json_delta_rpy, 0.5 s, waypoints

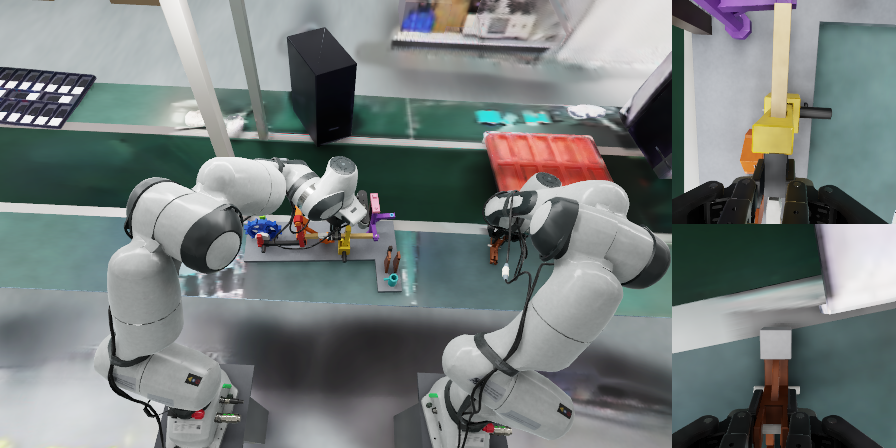R 537 -577 47, 1 0 -100, -20 -98 0, 24. L 488 10 124, 0 4 -100, -100 -8 0, 20. Camera -132 6 1185, 53 0 -85, 4 -100 2

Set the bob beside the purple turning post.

{"right": {"position": {"x": 0.5, "y": -0.3, "z": 0.0}, "rotation": {"roll": 0.2, "pitch": 0.2, "yaw": 0.2}, "grip": 0.00}, "left": {"position": {"x": -1.6, "y": 0.1, "z": -0.1}, "rotation": {"roll": -1.4, "pitch": -0.2, "yaw": -0.8}, "grip": 0.00}}
